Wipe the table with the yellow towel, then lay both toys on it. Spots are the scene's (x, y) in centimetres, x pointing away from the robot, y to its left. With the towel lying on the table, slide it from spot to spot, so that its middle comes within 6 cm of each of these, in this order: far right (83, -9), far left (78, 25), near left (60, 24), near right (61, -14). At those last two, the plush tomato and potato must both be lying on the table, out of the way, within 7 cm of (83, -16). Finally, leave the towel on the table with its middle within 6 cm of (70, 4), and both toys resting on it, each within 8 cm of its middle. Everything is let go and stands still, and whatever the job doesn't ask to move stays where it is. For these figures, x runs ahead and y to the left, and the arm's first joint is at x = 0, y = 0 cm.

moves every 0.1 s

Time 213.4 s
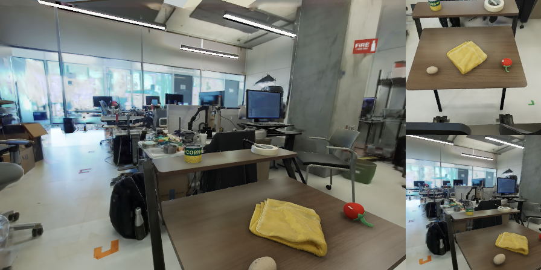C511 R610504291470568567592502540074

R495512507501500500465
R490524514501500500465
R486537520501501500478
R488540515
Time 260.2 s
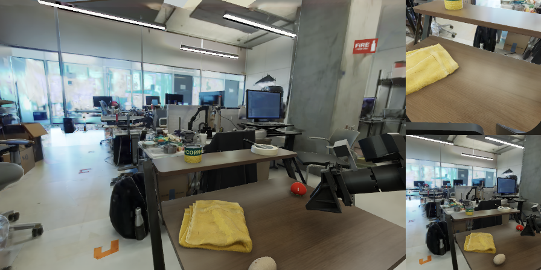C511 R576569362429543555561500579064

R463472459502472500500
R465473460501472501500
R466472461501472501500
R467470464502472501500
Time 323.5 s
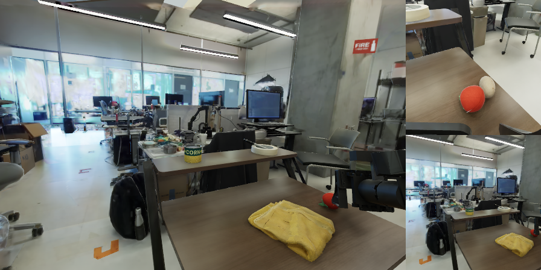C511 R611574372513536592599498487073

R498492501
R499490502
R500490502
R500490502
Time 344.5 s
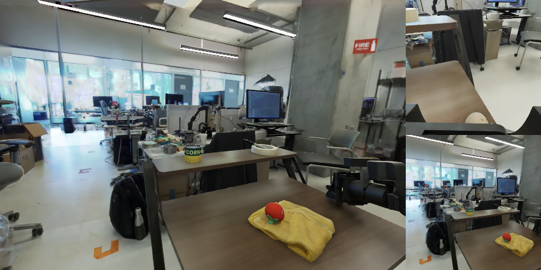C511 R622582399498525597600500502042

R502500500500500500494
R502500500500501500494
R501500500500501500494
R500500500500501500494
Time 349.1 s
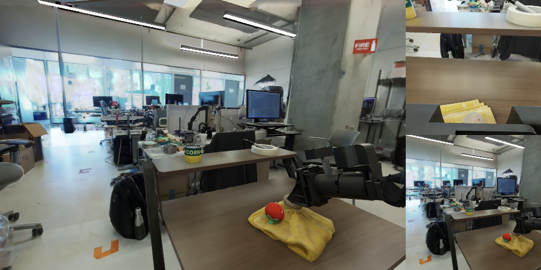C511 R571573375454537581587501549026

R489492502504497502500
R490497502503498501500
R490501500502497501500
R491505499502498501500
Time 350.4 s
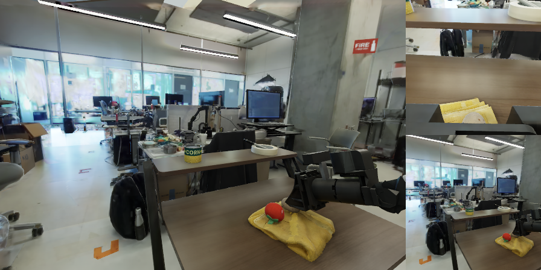C511 R570577376454537581587501549026

R491493500503498501500
R493494500503498501500
R495496500
R498497501
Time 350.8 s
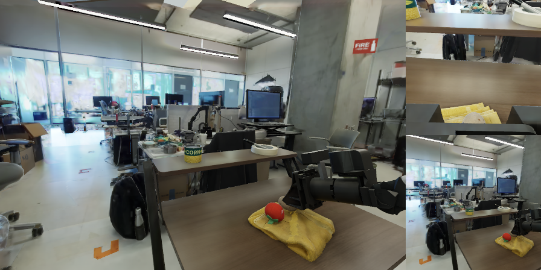C511 R568575376452534581586500551026

hold
R502501500
R502501500
R502501500
R502502500
R502501500
R502501500
R502502500
R502501500
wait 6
R502501496499500500490
R504501492
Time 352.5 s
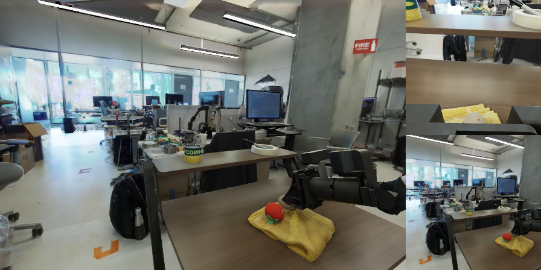C511 R568575376452534581586500551025

R504501492
R502494496
R500489499
R500488499
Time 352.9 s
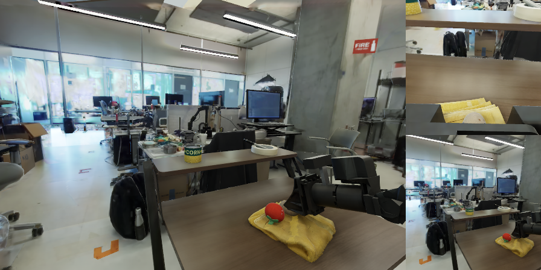C511 R568578374452534581586500551024

R500491499
R500494499
R500496499
R500498499
R501501499
R501503499
R501503499
R500503499
R501503499
R501503499
R501503499499500500528
R500503499499500500528
R500503499499500500520
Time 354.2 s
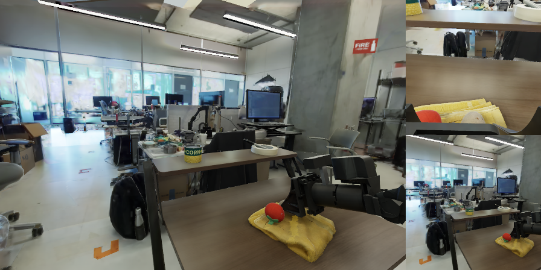C511 R568578374452534581586500551053

R500503499
R500503499
R500503499
R501503499
R501503499
R499488502501500501500
R497473505504500502500
R495457508506500503500
R494441511508500504500
R494433513510500505500
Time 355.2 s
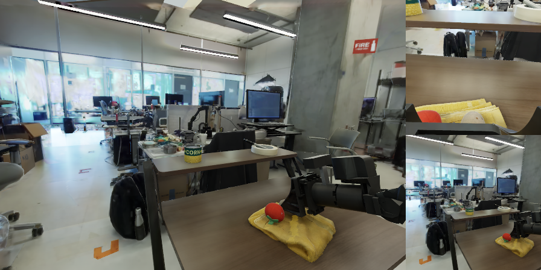C511 R568578374451533581586500551051

R494425514511500505500
R498425499506501503500
R501430483501502500500
R505437471497502498500
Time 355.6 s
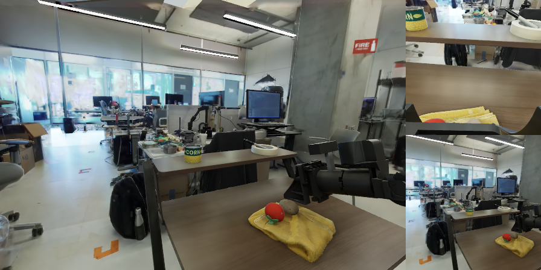C511 R569568373451532581586500551051

R503446480498503499500
R502458476497503498500
R504469470494504496500
R508478462491505494500
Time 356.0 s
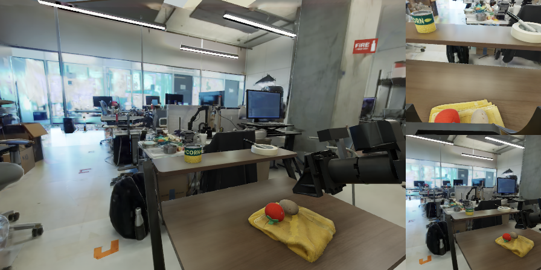C511 R570560364452538579586500552051

R506477474494505496500
R505475480496505497500
R506475484497505499500
R508478483497505498500
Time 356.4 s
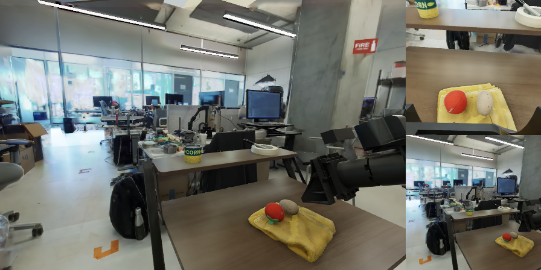C511 R572561354455549575586500551051

R506478485498505499500
R503476488499505499500
R501475490500504500500
R501474492501504500500
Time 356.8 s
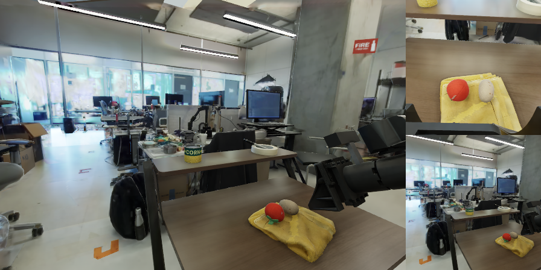C511 R573563350457553573587500550051

R502473493501504500500
R502473494501505500500
R502473494501505501500
R501473497502504501500
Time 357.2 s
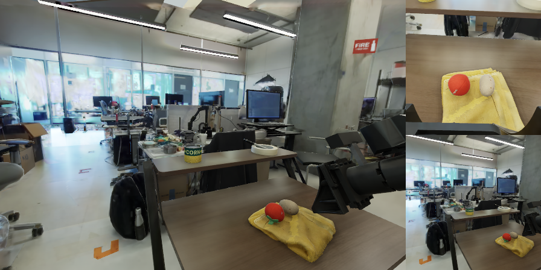C511 R574563348459556572587500549051

R500473499503504501500
R500472501503504501500
R500472502504504502500
R499472501504503502500
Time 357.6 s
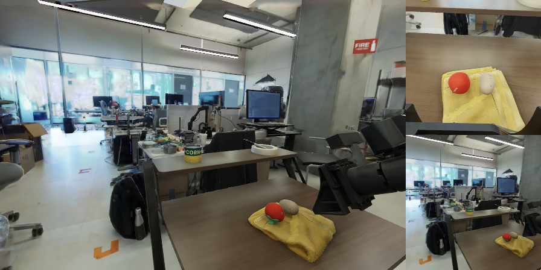C511 R574563347460557572587500549051

R499472502504503502500
R498472503504503502500
R498479504503502502500
R500490502
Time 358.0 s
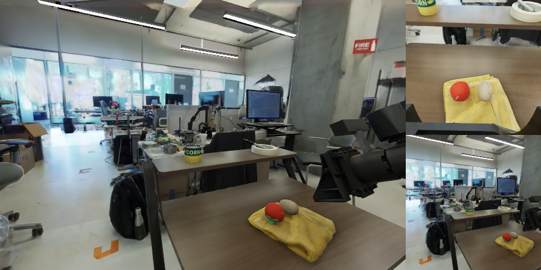C511 R573555347460553575588500547051

hold
R501506500
R501505500
R500505501
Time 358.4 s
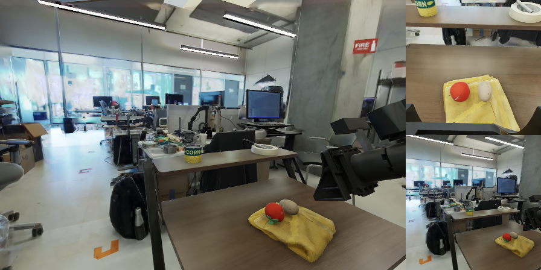C511 R573555347460553575589501546051

R500504501
R500504501
R500503501
R500503501
R500503501
R500503501
R500503501
R500503501
R500503501
R500503501
R500503501
R499503500
R499504500
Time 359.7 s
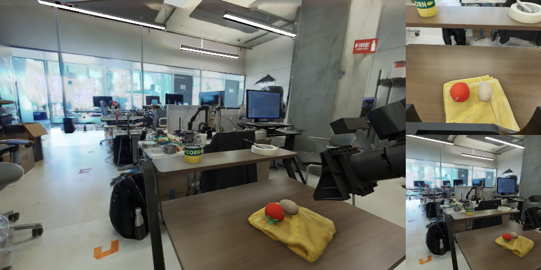C511 R573555347460553575589501546051

R500503499
hold
hold
hold
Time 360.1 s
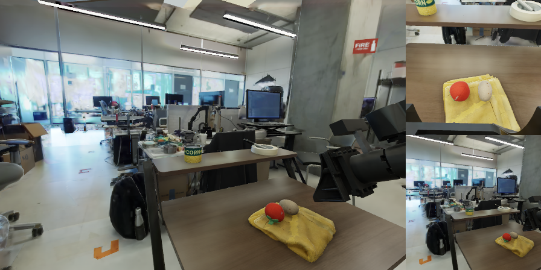C511 R573556347461553575589501546051

hold
hold
hold
hold
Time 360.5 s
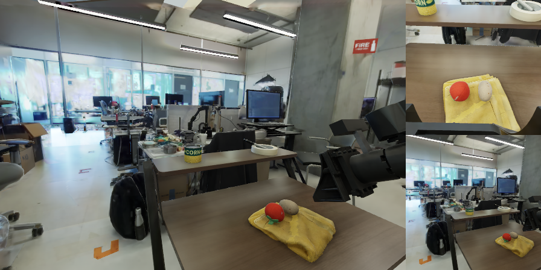C511 R573556347461553575589501546051

hold
hold
hold
hold
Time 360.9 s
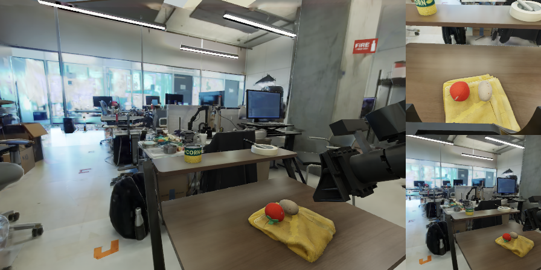C511 R573556347461553575589501546051

hold
hold
hold
hold
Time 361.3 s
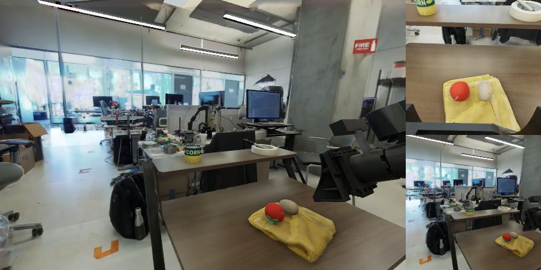C511 R573556347461553575589501546051

done
